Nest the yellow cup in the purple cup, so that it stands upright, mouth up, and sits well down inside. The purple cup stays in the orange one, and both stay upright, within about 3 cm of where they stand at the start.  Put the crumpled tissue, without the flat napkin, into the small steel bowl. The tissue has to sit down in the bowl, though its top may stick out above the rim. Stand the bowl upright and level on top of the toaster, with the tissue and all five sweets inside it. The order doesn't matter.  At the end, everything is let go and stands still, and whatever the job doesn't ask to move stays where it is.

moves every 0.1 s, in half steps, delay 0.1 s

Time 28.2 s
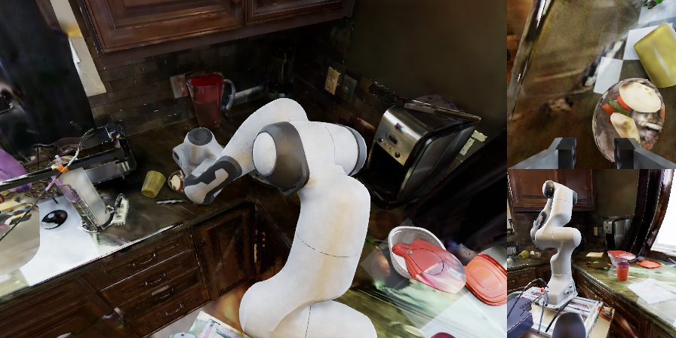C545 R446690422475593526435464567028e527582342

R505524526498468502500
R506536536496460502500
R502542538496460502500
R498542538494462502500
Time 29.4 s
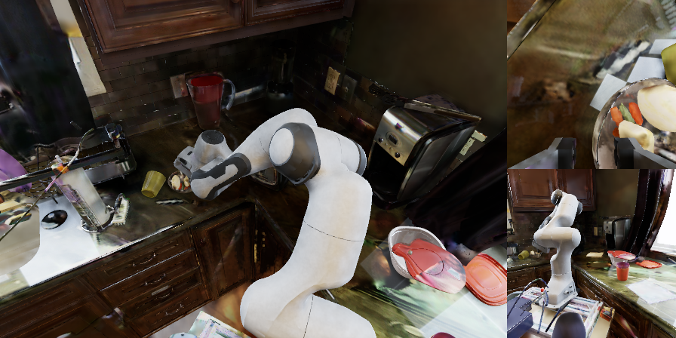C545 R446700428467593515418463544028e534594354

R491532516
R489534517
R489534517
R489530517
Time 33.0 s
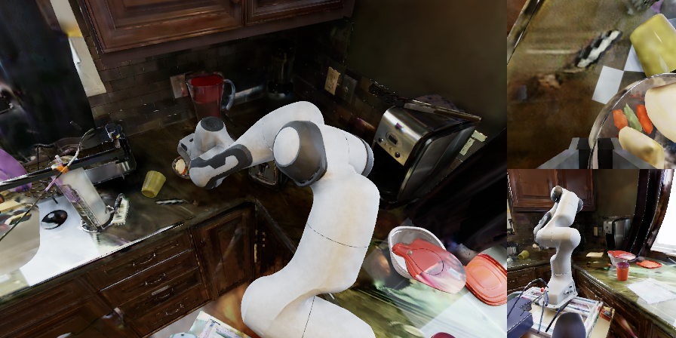C545 R448690432469593519428464559004e536590350

R576358460508554492500
R576364462508556492500
R572380464508552492500
R569394469507548488500
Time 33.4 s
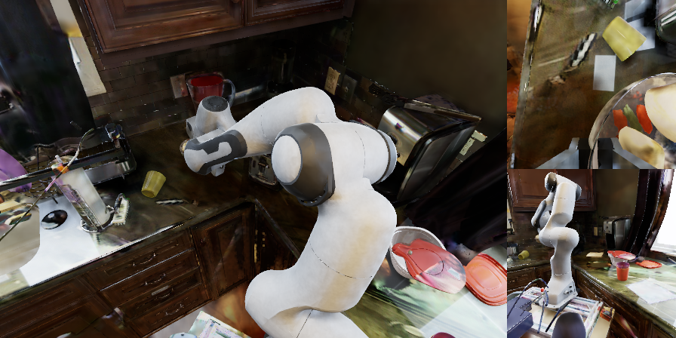C545 R458665429475593526449465578004e532574329

R551436476507532486500
R537472482509518484500
R525498487509508486500
R518506491508502490500
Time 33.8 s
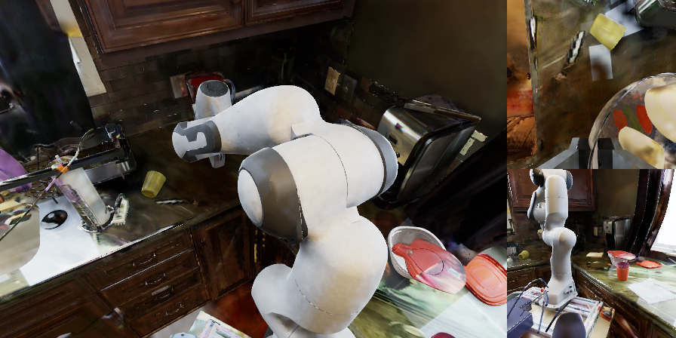C545 R463654427481594529462465586004e522567313

R516506497508500494500
R514502501508498496500
R510500502508500496500
R506498502508500496500
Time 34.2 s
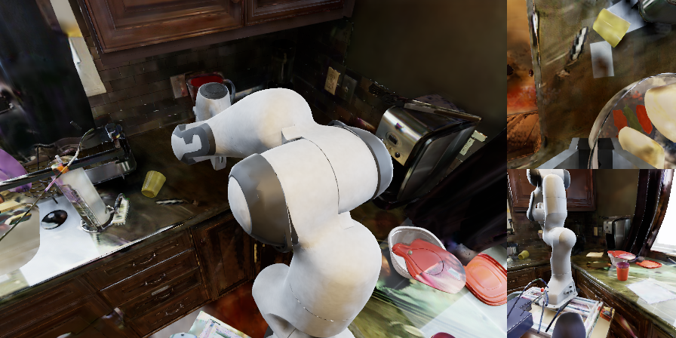C545 R465655426483594530462466586004e519567311

R500498500506500496500
hold
hold
hold
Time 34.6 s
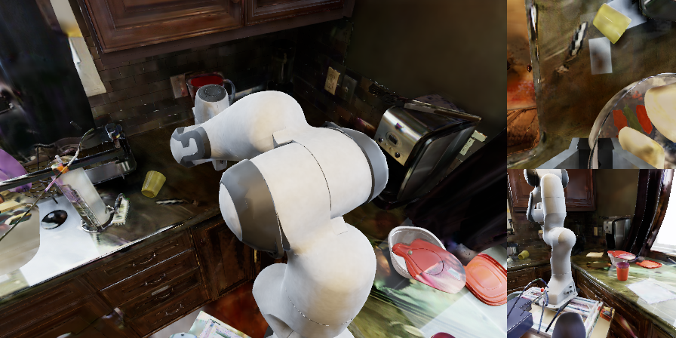C545 R465655426486593533461464585004e517566309

hold
hold
hold
hold
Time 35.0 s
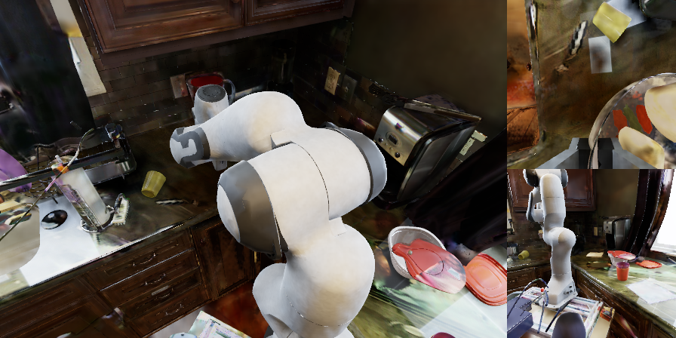C545 R465655426486593533461464585004e517566309

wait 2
R563494529498516502500e514500507
R716482580498550502500e531500511
R706482576498548502500e531500511
R808470583498568502500e541500510
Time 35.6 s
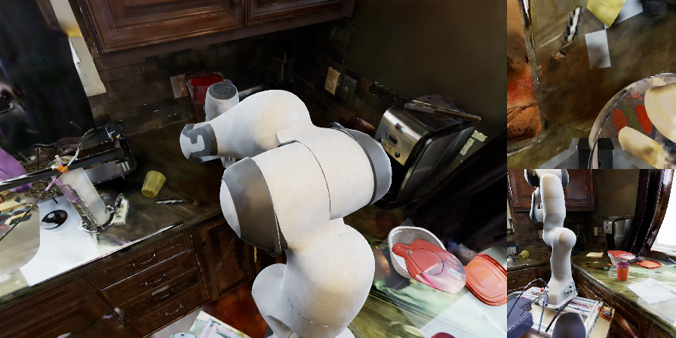C545 R479654431489593535471464588004e518566309

R715474550498548502500e526500507
R698474531496546502500e524500503
R605482511496528500500e510500500
R544486504496516500500
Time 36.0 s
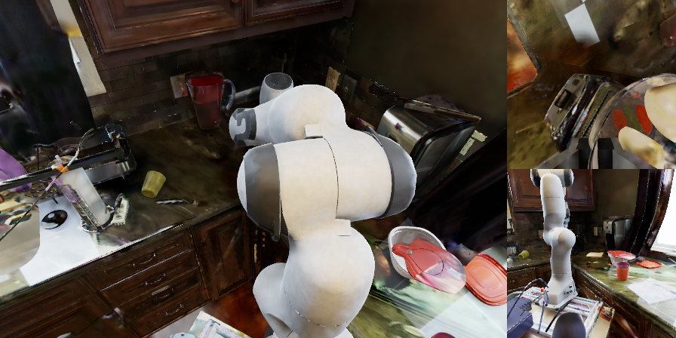C545 R518651440499593538496462593004e523566310

R504490500496508500500
R488492499
R488492499
R494492498
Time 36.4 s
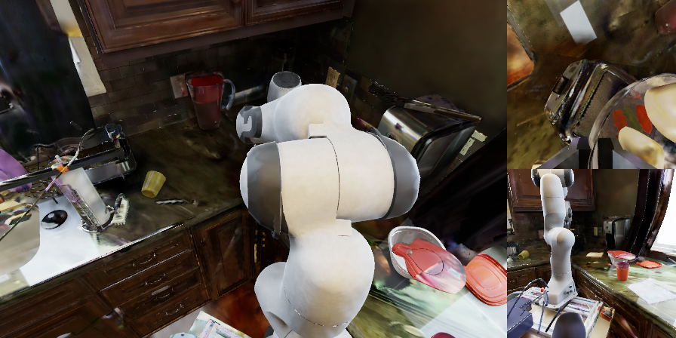C545 R522651440500593538500462593004e524566310

R500492498
R502494500
R504496500
R504498498
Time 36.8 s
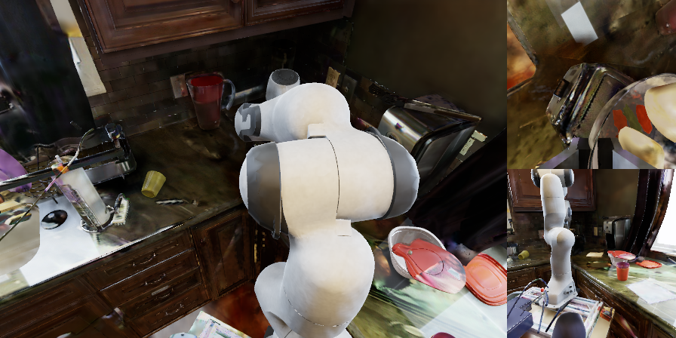C545 R521650440499593536501464593004e524566310

R504500498
R504500498
hold
hold
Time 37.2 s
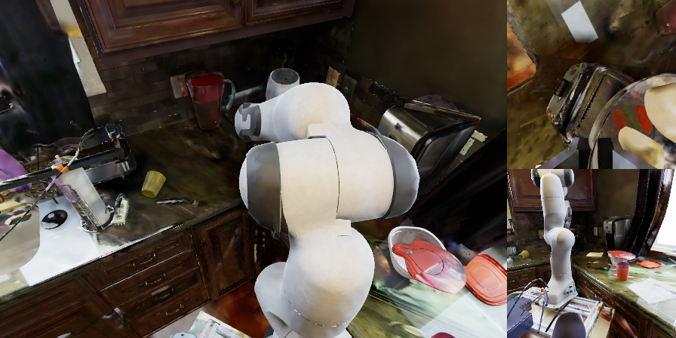C545 R521650440500593536501464593004e524566310

hold
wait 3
R496518500498500498500
R492530500498500496500
R486540503498498496500
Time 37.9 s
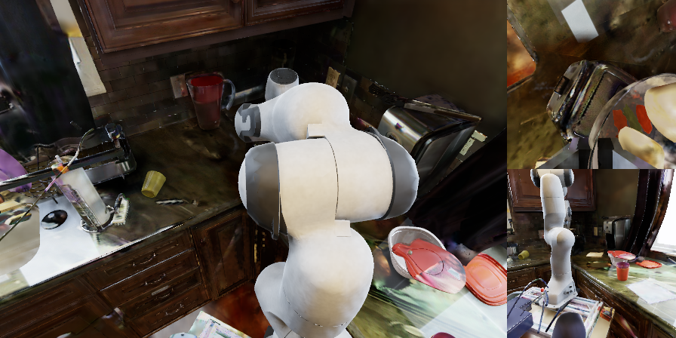C545 R521650440503593536500464593004e524566310

R484536505
R482536509498496506500
R483534513498496508500
R481536515500496508500
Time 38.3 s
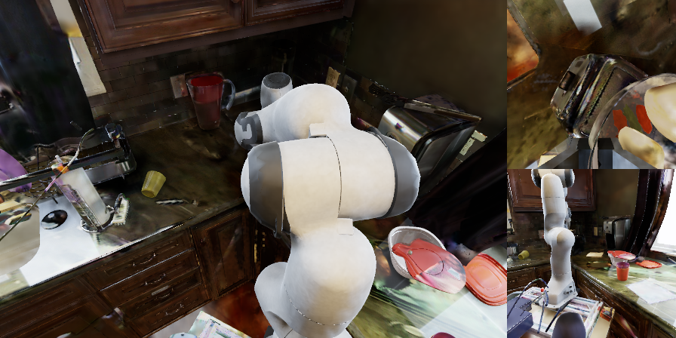C545 R522653439508594534499466594004e525566311

R481532515500496510500
R479532515501496512500
R481532515503496512500
R481532515502496510500
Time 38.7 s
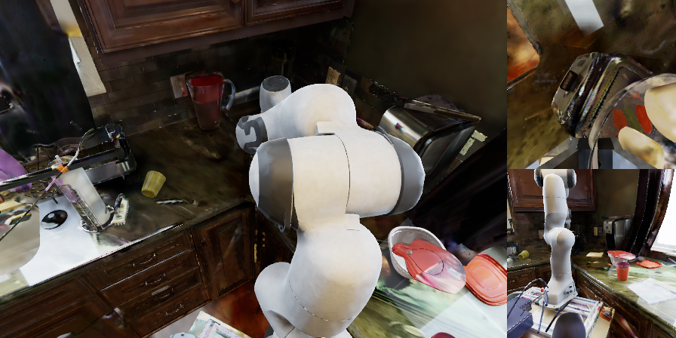C545 R521656439508594533499467594004e527567313

R483528515502496510500
R483524513502496510500
R485520513502496510500
R485518513502496510500
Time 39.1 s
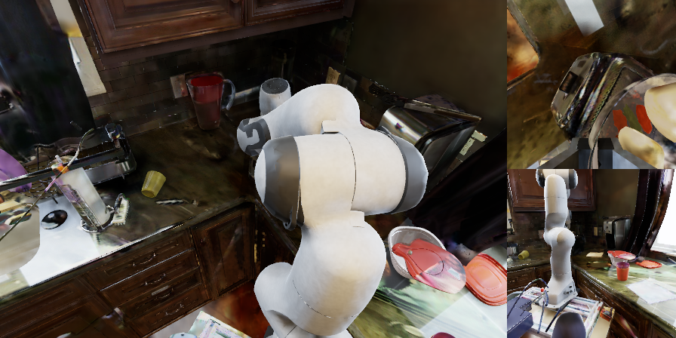C545 R521657439508594533499467594004e529567314

R485516513502496510500
R485516513502496510500
R486516511502496508500
R492512506500498506500
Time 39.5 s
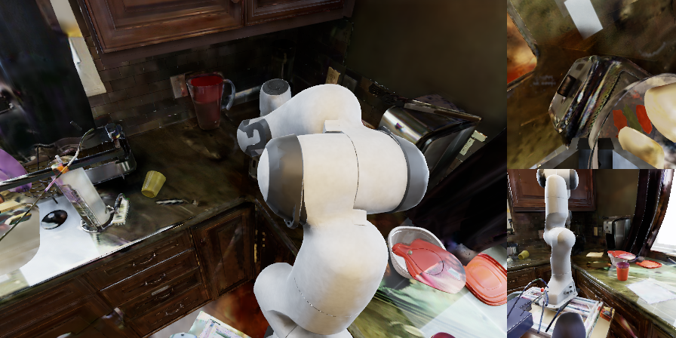C545 R520658440506594534499466594004e530568314

R496508504
hold
hold
hold
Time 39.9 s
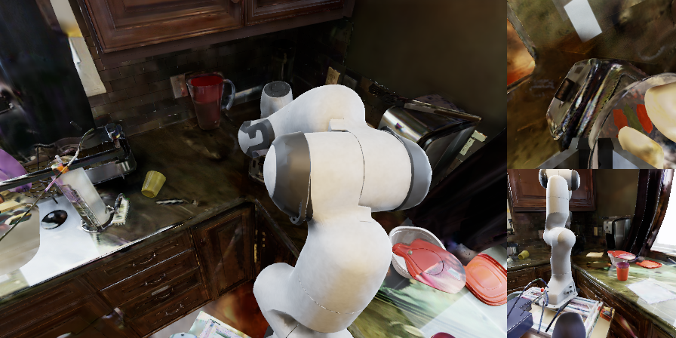C545 R519660441504594534499466594004e532568316

R498498500500500500521
R498498500500500500521
R498498500500500500514
hold
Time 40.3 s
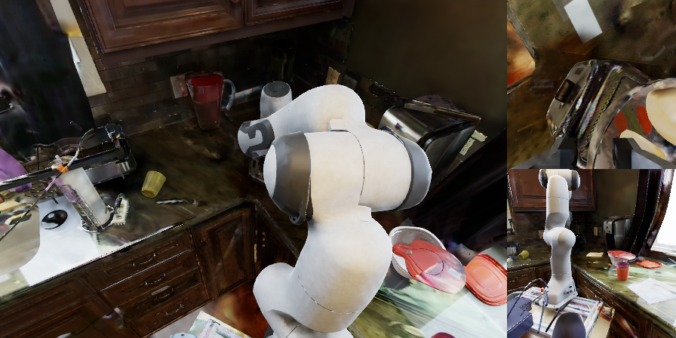C545 R519660441503594534499466594026e532568316

hold
hold
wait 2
R500476492
R499454482
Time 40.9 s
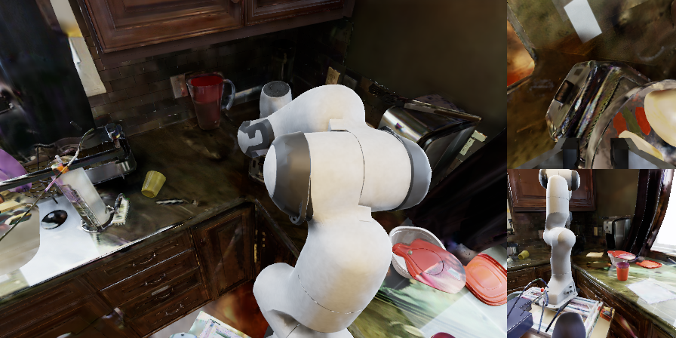C545 R519660441503594534499466594022e532568316

R483432471496488502512
R472416459492476500512
R458410452490466498506
R445412449488462499500
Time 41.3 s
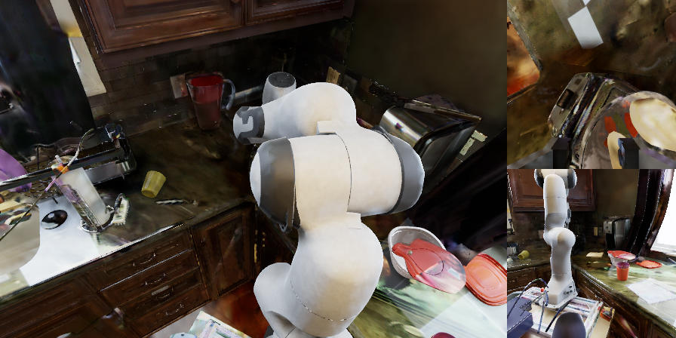C545 R516652440496594532495467594034e526567312

R444424453490462500500
R450434458490464502500
R468456469494474502500
R485474477496484502500
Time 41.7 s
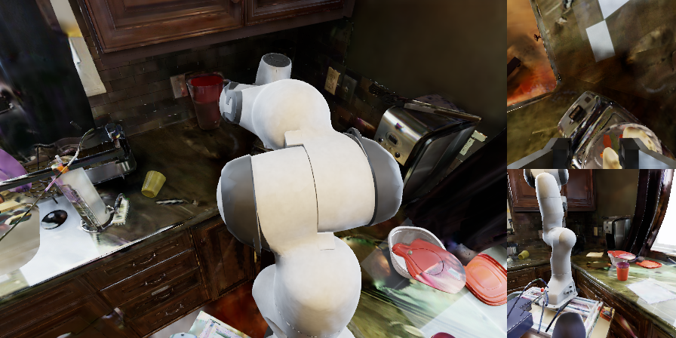C545 R508641435490596526479473594034e517566306

R493488482498492502500
R495496484498494502500
R495496484500494502500
R493496484500494502500
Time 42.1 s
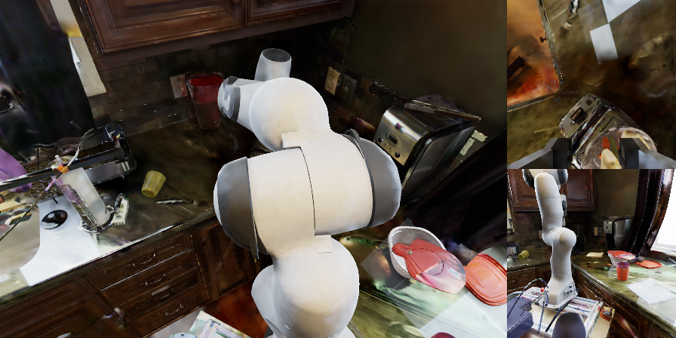C545 R507639434489596525476473593034e516566305

R495494486
R499496488
R500498490
R502502492
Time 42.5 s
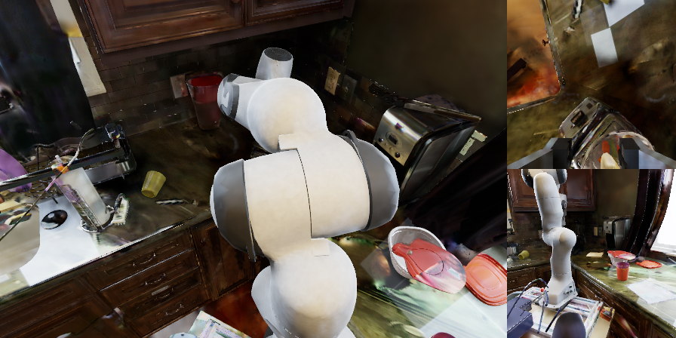C545 R506638433487596524474473593034e515566304

R502504494
R502504498
R502504502
hold
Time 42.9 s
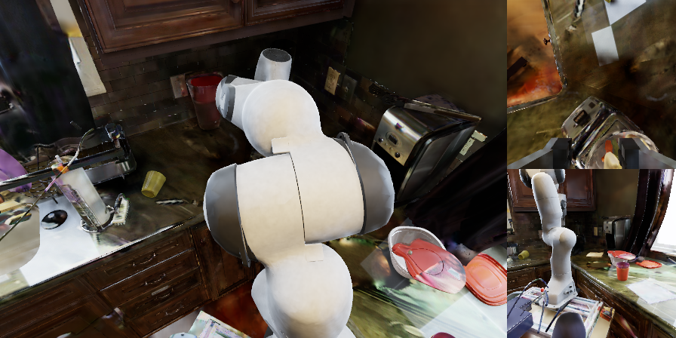C545 R506639432489596524474473593034e513566302

R500500504
R498500504
R498500504
R498500504
R498500504
R498500504
R498500504
R494496506500498504500e508500508
R481486515500494508500e521500513
R459472528501486516500e537500526
R438456545501478526500e558502545
R419450562498468534500e578508572
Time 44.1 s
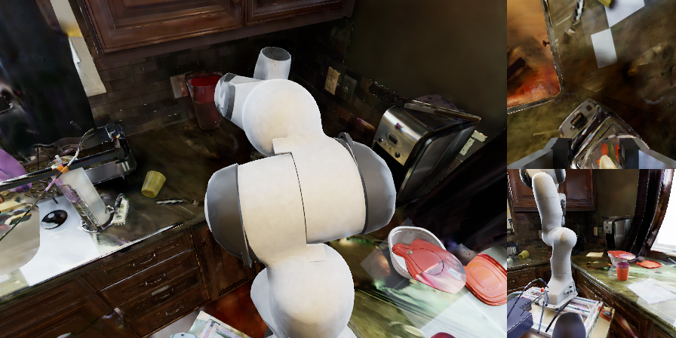C545 R504636433486596526472471591034e515566303

R407456575494462540500e589518602
R398474587488456545500e591532634
R391500597484452545500e578552660
R383528604482450541500e557572679
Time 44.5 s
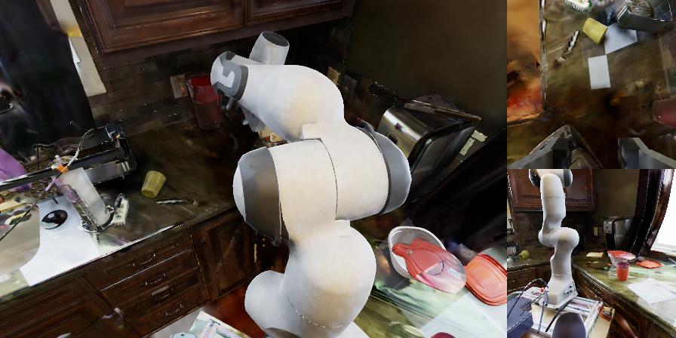C545 R490629441466592521460465585034e523567313

R373564604480448535500e525594693
R356602597479446529500e489616695
R344634582479444521500e453636686
R333658562479444511500e420650670
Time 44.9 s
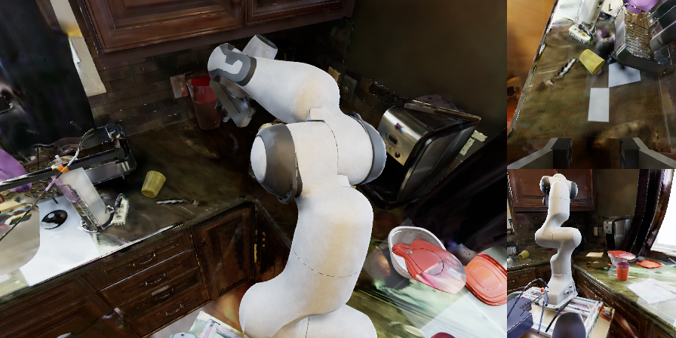C545 R470638452448585503445464575034e525578335

R328670538482444503500e395660645
R326674514486444497500e377664616
R331670492490446490500e370664586
R345656475493448488500e373656558
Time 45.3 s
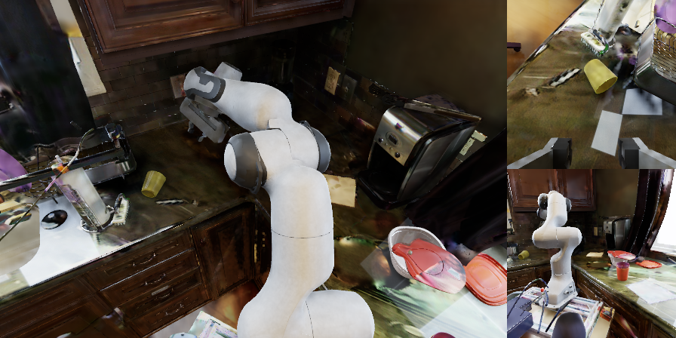C545 R443665454449584480425469559034e511597354

R364636464495452486500e384644538
R388612461497458486500e403628521
R418584468499466488500e426606512
R451554482500476492500e454578508
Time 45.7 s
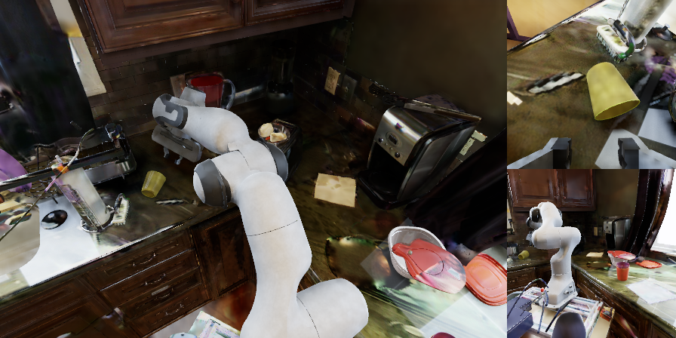C545 R420687445462586467411476538034e494614359

R482526499500488496500e478554509
R505506512
R515498515
R515496513
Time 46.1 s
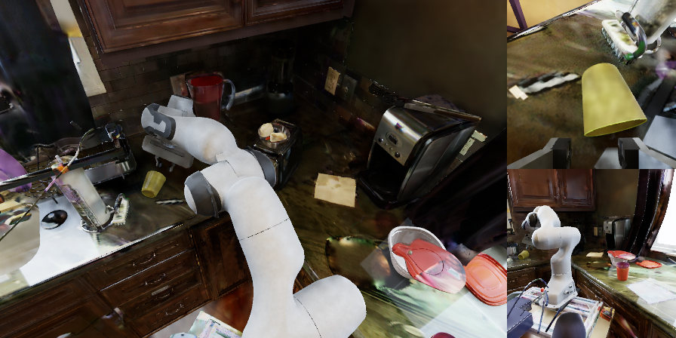C545 R414692443466587465408477531034e489621359

R512498509
R510502506
R508504506
R504506506
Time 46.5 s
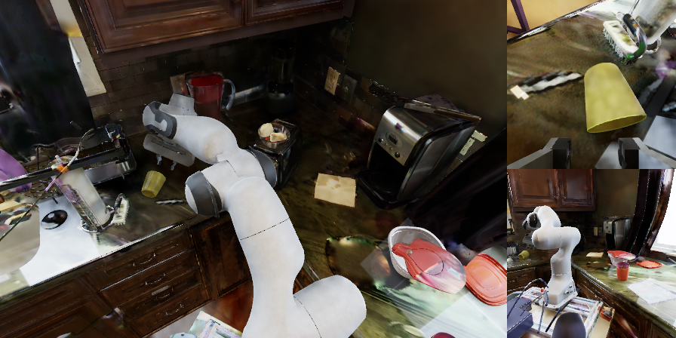C545 R415691444467587464408477531034e489621359

R502504504
hold
hold
R498496498
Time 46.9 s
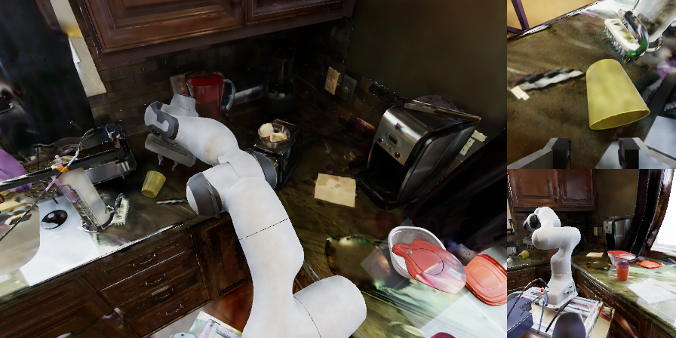C545 R416692445467587464408478531034e489623360

R498496498
hold
hold
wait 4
R498518492498502498500
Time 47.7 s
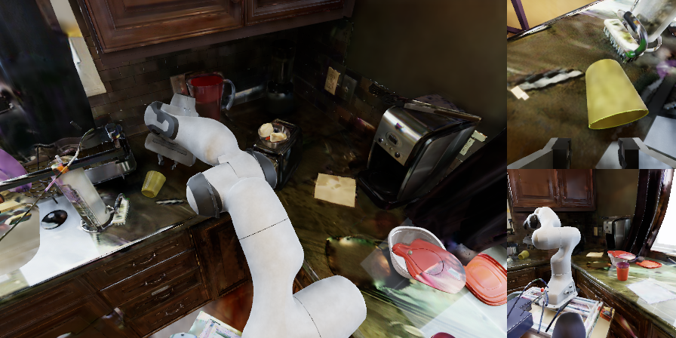C545 R416692445467587464408478531034e489623360

R495538486500504500500
R491552482
R489560481
R491544484
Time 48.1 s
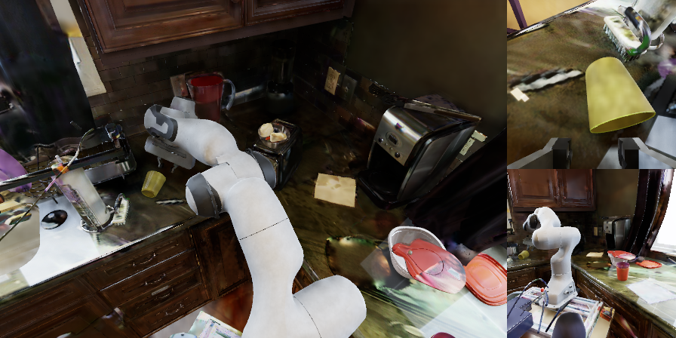C545 R415696443467587464408479533034e489623360

R491538486
R492530490
R492530492
R494526494
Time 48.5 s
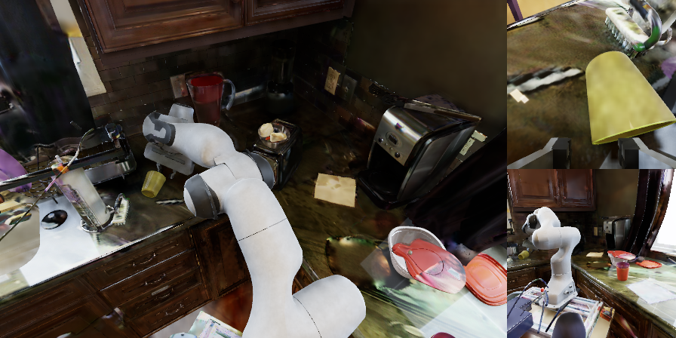C545 R414701441467587463408479534034e488623359

R494526494
R494524494
R494524494
R494526494
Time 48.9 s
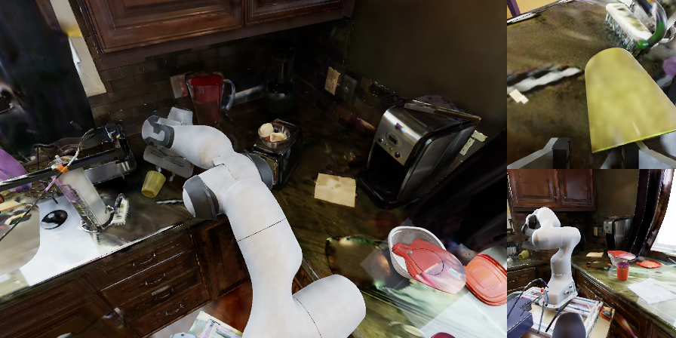C545 R413703440467587463408479534034e487624359

R494524496
R496520498
R498516500
R498512500
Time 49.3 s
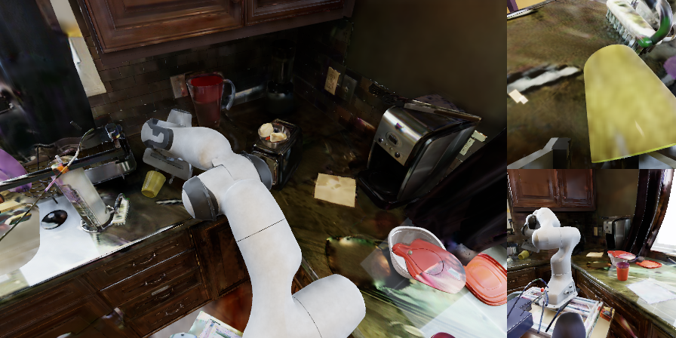C545 R412706439467587463408480534034e487624359

R500510502
R500508500502500502495
R502504498502498502495
R502500498500498500491
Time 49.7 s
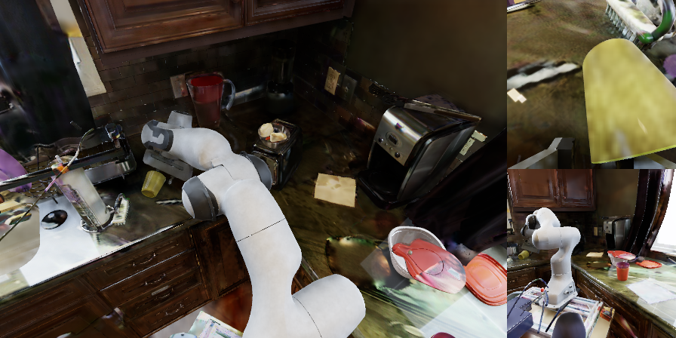C545 R411707439466587464409479534027e486624359

R502498498500498500491
R500496500500500500491
R500496500500500500494
R500496500500500500493
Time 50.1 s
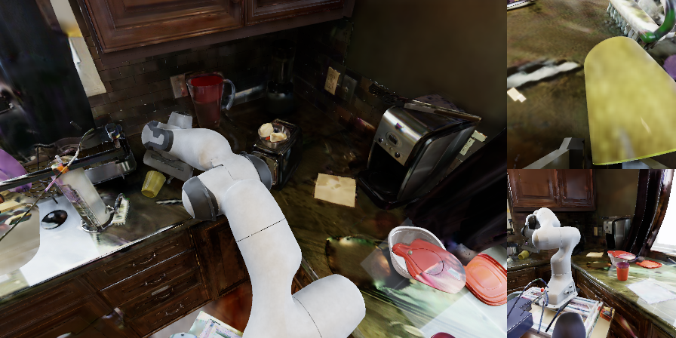C545 R412707439466587464408478534009e486624359

R500496500500500500496
R502496500
R502496500
R502496500500500500506
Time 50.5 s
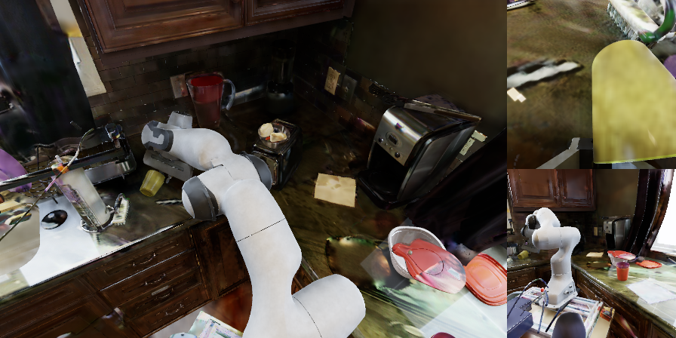C545 R411707439466587464408478534003e486624359

hold
hold
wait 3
R504474496
R504446496
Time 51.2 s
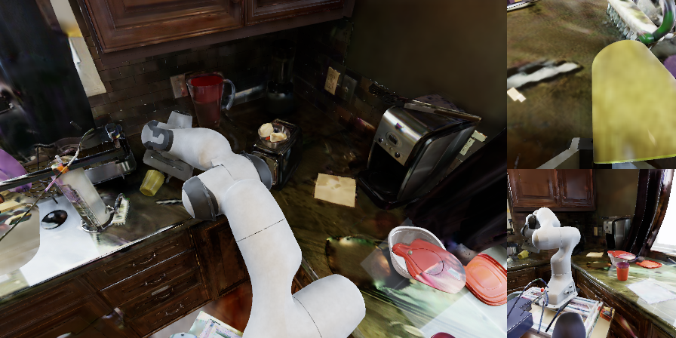C545 R411707439466587465408478534003e487623358

R521414483500510490500
R541394470497522480500
R562386453495532470500
R573384440494536462500
